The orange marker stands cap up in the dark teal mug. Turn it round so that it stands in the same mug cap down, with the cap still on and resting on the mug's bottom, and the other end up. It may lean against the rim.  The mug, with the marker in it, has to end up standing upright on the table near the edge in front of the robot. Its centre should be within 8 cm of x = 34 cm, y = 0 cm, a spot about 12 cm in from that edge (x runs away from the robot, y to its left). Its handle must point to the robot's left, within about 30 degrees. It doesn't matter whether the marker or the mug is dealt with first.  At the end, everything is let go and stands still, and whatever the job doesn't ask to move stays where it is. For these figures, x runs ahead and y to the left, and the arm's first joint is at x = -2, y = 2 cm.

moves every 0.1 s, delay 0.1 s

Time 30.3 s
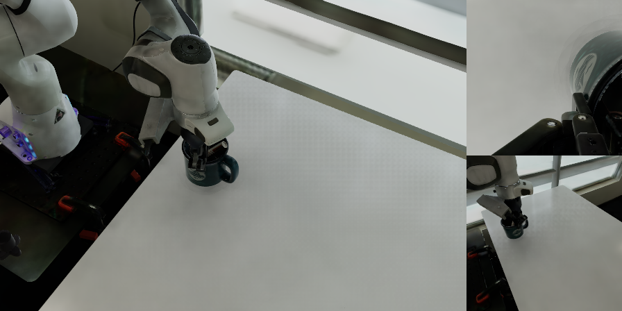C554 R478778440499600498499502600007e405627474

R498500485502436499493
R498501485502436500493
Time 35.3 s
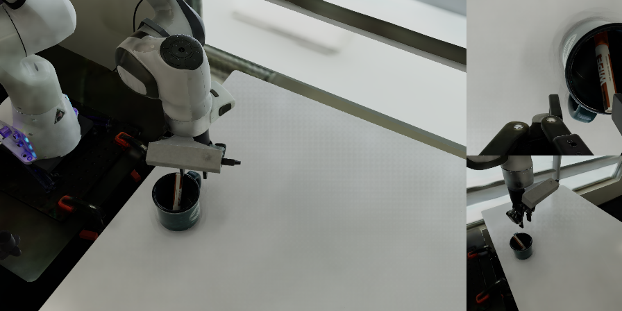C554 R476764427500600500401500516044e397625480

done
